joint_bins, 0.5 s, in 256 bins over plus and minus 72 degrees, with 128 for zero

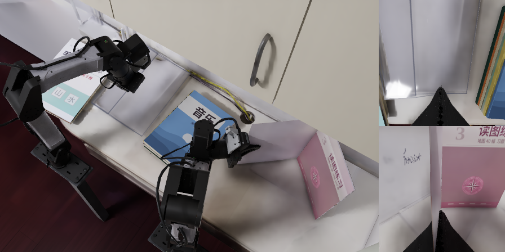R joints 24 90 29 40 69 21, 351 -271 145, 67 -73 -13, -73 -68 0, 1. L joints -17 88 74 -63 -3 -20, 304 170 137, 21 -1 -98, 5 -100 2, 0. Camera -168 -391 1266, 37 26 -89, 58 -82 0

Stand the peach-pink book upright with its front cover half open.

128 129 129 128 129 126 0 128 128 128 128 128 128 0
